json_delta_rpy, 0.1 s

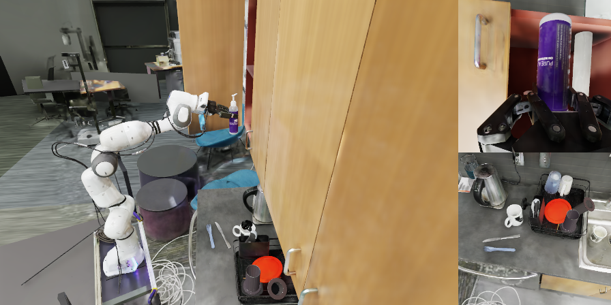R 651 3 689, 90 -26 -33, 27 96 -3, 48. Camera 81 -1112 1205, 37 77 -51, 90 -43 0

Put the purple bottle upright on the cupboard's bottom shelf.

{"arm": {"position": {"x": 14.0, "y": -0.9, "z": 1.0}, "rotation": {"roll": 0.0, "pitch": 0.0, "yaw": 0.5}, "grip": 0.09}}
